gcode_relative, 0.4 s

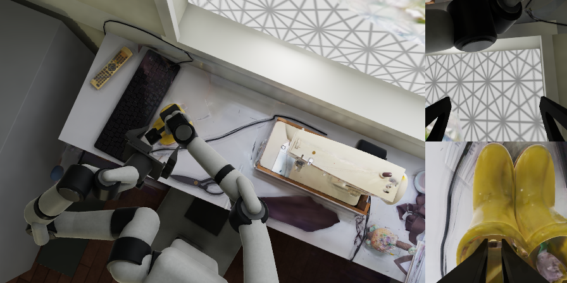R 350 279 110, -1 0 -100, 41 91 -1, 13. L 275 245 449, 78 -1 -62, 1 100 0, 89. Camera 266 96 1349, 8 4 -100, 52 -85 1

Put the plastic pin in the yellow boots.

T1 G91 G1 X0.1 Y-0.7 Z-8.1 A0.1 B0.0 C0.2 S25.7
T2 G91 G1 X0.0 Y0.0 Z0.0 A0.0 B0.0 C0.0 S89.3
